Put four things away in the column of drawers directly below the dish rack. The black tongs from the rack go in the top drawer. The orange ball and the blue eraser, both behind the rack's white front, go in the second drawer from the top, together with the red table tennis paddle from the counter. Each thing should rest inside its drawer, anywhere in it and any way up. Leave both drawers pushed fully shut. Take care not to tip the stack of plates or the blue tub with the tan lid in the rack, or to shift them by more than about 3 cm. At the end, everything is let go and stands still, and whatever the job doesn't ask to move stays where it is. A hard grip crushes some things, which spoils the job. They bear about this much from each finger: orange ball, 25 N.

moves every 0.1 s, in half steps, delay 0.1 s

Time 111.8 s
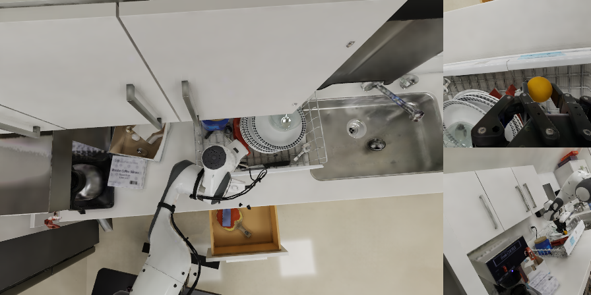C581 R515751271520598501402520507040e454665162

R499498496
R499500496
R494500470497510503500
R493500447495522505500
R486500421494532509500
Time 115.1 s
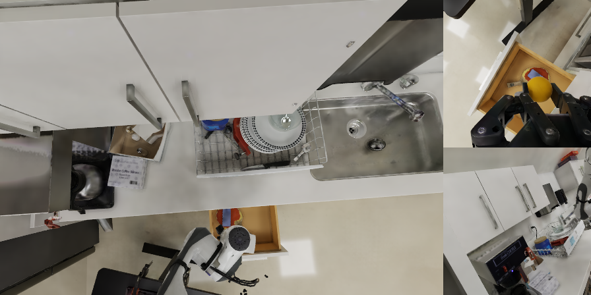C581 R508774188489596476443514581040e452635136

R471546436503518503500
R473556445503516503500
R475570454504514501500
R477586454503514503500
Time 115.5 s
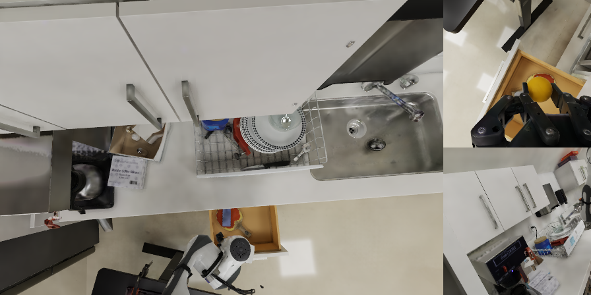C581 R506782180485596476449513585040e453636136

R480576461503512503500
R482582471503508503500
R483586482504504501500
R485596486
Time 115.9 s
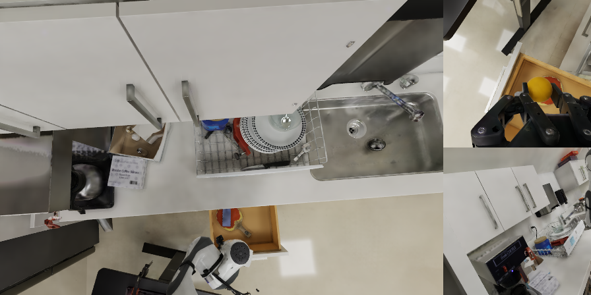C581 R505793175484596476454514588040e456640140

R486582489
R489586494
R492588498
R493596503505500503500e545562528
